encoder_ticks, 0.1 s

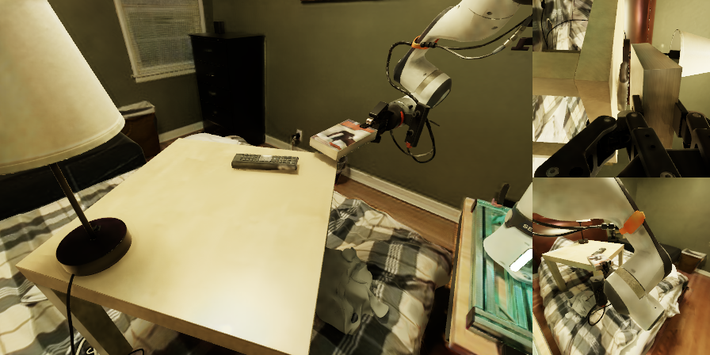R joints 9 19 -49 -136 78 73 -67, 450 -15 480, 30 95 -4, -1 5 100, 30. Camera 267 732 818, 49 -66 -57, -82 -57 -4
2155,2264,1496,496,2930,2878,1291,30

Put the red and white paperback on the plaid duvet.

2092,2326,1498,585,2912,2795,1318,0
